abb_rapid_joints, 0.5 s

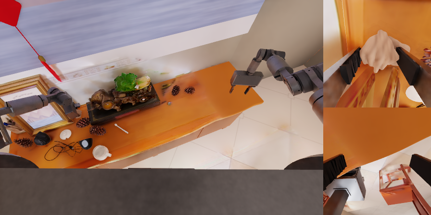R joints 166 -62 -132 6 41 78 -10, 705 -534 168, -13 1 -99, -7 -100 0, 96. L joints 52 45 -17 -52 -57 52 27, 600 617 49, 11 6 -99, -87 -47 -13, 50. Torso joints 177. Base. Camera 64 0 1036, 51 0 -86, 0 -100 0
T_ROB_R: MoveAbsJ [165.6,-62.3,-131.5,6.4,41.1,78.5,-9.7], vmax, fine, tool0;
T_ROB_R: g_MoveTo 96.0;
T_ROB_L: MoveAbsJ [51.5,45.2,-16.9,-52.0,-57.3,51.9,27.3], vmax, fine, tool0;
T_ROB_L: g_MoveTo 49.6;
Set_torso [177.3];
Set_base [0.0,0.0,0.0];

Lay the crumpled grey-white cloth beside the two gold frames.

T_ROB_L: MoveAbsJ [51.9,48.0,-16.1,-46.1,-58.9,48.8,29.8], vmax, fine, tool0;
T_ROB_L: g_MoveTo 46.3;
Set_base [-0.2,0.0,0.0];
